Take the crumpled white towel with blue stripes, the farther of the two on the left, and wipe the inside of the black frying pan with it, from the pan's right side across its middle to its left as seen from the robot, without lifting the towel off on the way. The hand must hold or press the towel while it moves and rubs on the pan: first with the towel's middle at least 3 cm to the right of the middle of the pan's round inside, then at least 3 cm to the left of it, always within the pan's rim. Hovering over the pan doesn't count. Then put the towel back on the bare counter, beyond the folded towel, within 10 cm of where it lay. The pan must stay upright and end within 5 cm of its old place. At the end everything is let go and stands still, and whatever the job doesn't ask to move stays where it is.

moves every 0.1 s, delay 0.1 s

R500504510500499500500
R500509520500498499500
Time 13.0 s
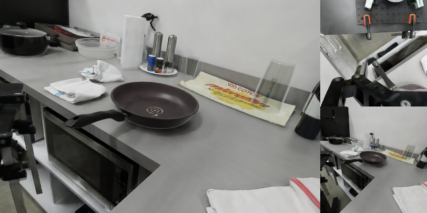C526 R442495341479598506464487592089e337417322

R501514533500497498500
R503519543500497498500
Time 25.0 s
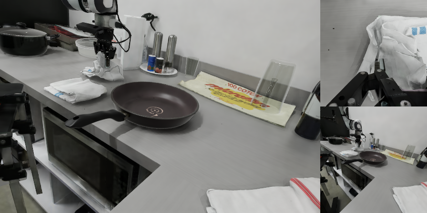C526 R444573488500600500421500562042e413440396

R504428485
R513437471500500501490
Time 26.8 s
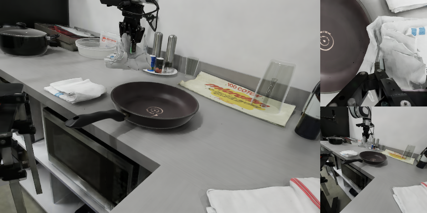C526 R477547452499600498433500574042e414421372

R521487473
R522488471502501499490
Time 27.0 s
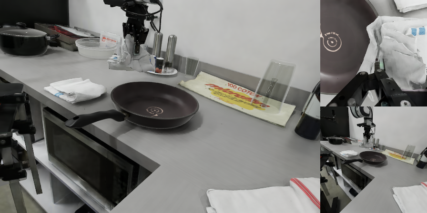C526 R481547447499600498434500575042e414421371

R523488470502501499490
R526488466502501499490
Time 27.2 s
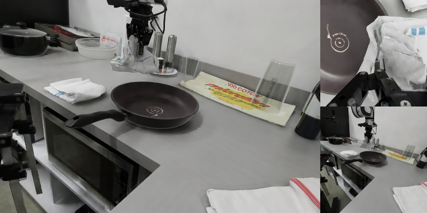C526 R485547443499600499435500576042e415421370

R520488473
R521489471502500499490
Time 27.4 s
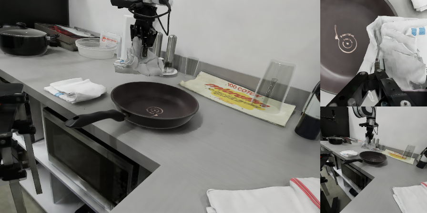C526 R489547438498600499437500577042e416421368

R521490470502500498490
R524491466501501498490
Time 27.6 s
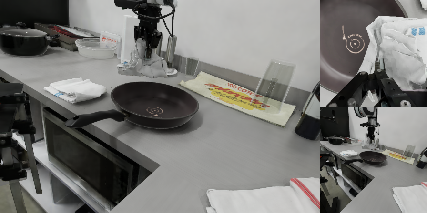C526 R493547434498600499438500578042e417421367

R518491472
R518492470
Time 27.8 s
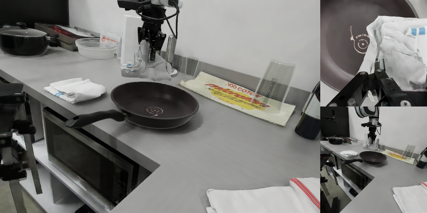C526 R496547429499600498439501579042e418421366

R519493469502499499490
R521495464
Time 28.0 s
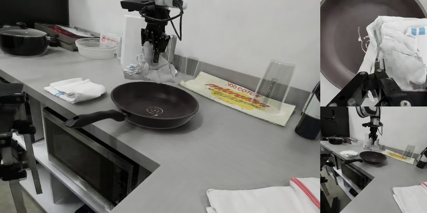C526 R499547425499600498440501580042e419421365

R517494471
R515496472502499499490
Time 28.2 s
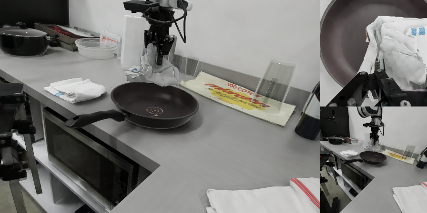C526 R503548420499600498441501580042e419421364

R513497476
R512497477
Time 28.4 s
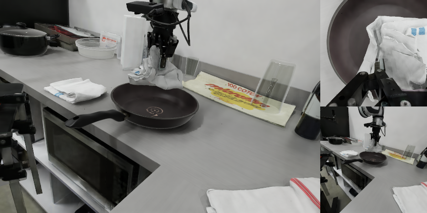C526 R505548415499600498441501581042e420421362

R511498479502498499490
R510497482502498499490
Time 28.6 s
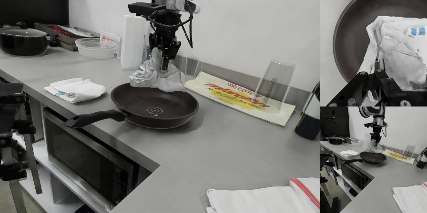C526 R507549412499600498442500581042e421421361

R508497488502498499490
R506497491502497499490
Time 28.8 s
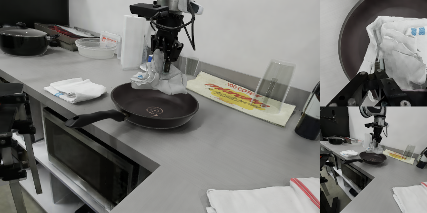C526 R508549409498600499442500581042e421421361

R506497493502497498490
R506497493501497498490
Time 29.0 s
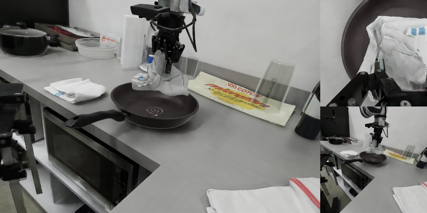C526 R509550407498600499442500581042e421421360

R506497492501497499490
R506496492501497499490
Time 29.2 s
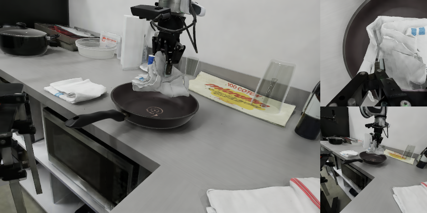C526 R509550406499600499442500581042e422421360

R506496492501497499490
R505495494502498499490
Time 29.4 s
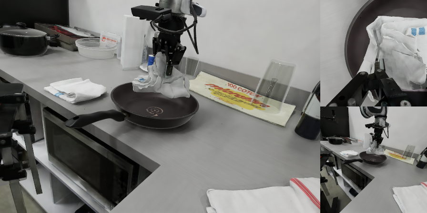C526 R510550405499600499442500581042e422421360

R504495497502498499490
R503495499502498499490
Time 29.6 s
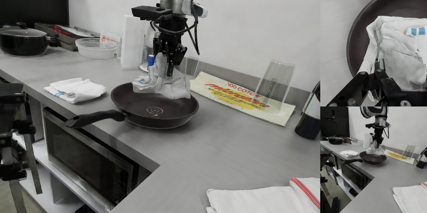C526 R510551404498600499442500581042e422421359

R503495500501497498490
R503495501501497498490
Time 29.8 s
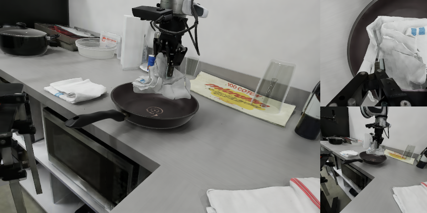C526 R510551404498600499442500581042e422421359

R502494501501497498490
R501495500
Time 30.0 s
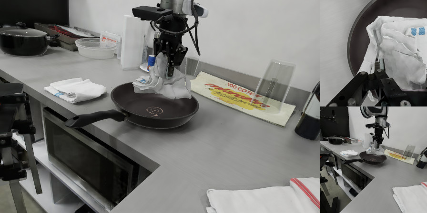C526 R511551404499600499441500581042e422421359

R500495499
R499495499
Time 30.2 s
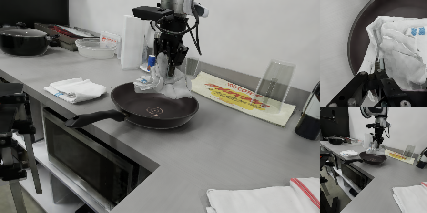C526 R511550404500600499441500580042e422421359

R498496499
R498496499
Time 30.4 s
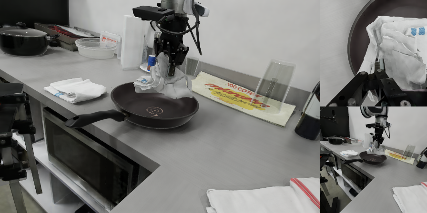C526 R511550404500600500440500580042e422421359

R498498499
hold
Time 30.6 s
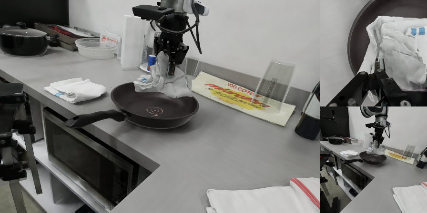C526 R511549404500600500440500580042e422421359

hold
hold
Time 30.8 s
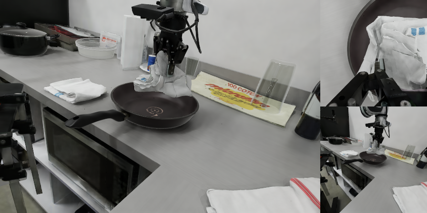C526 R511549404500600500440500580042e421420358

hold
hold
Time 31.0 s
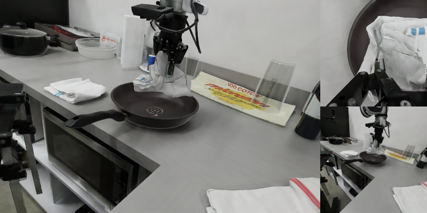C526 R511549404500600500440500580042e421420358

hold
hold
hold
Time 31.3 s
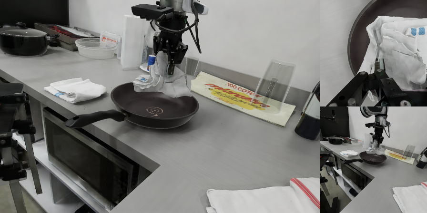C526 R511549404500600500440500580042e421420358

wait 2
R502509499
R503517497
R504532494
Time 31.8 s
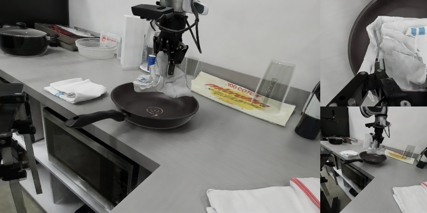C526 R511550404500600500440500580042e422420358

R506544491
R506540492
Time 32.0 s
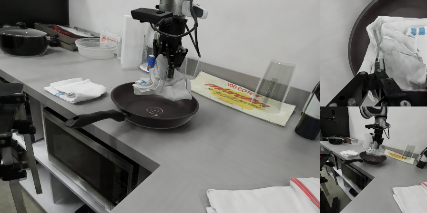C526 R511553403501600500440500580042e423422359

R506540493
R507538494
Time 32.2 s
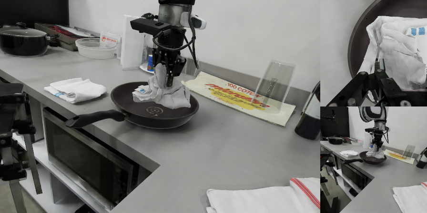C526 R511559401500600500440500580042e426424359

R507536495
R508536495
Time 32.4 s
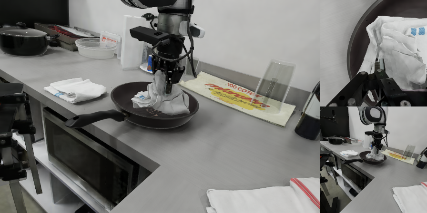C526 R511563401500600500441500581042e428425360

R508532496
R508528497
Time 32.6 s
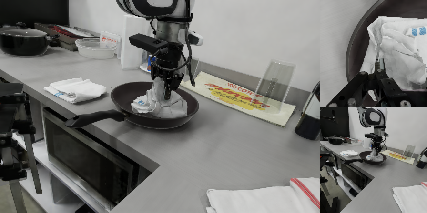C526 R511569400500600500441500581042e430428361

R508522502
R507517505
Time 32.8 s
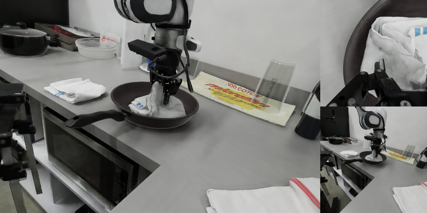C526 R511572400500600500441500580042e432430361

R504512512
R501509519
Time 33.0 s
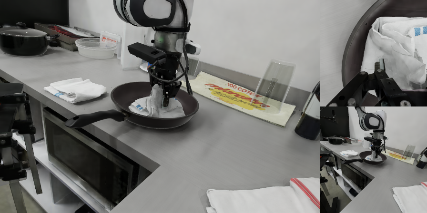C526 R511574400500600501440500580042e433431362

R497508526
R494508531
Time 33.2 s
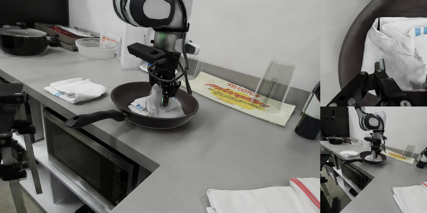C526 R510574402500600501440500580042e432431362

R492508534
R491509535
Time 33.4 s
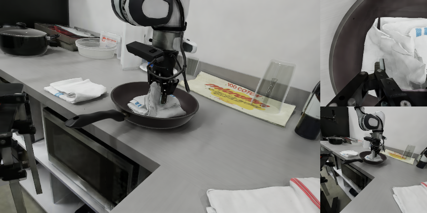C526 R509574406501600501439500579042e432431364

R491509534
R491509532
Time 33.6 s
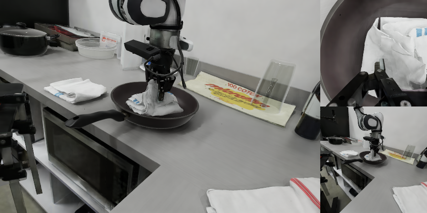C526 R506574411501600501439500579042e431431366

R495509523
R496509521
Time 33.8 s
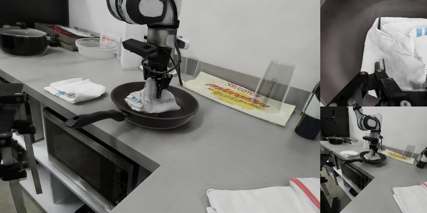C526 R504574415501600501439500579042e430431367

R497509519
R498509518
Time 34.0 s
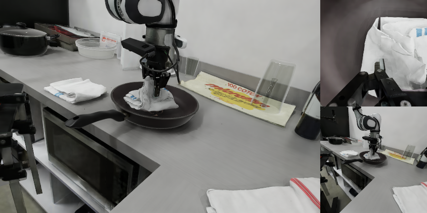C526 R503574418501600501439500579042e430431369

R498509517
R498509515
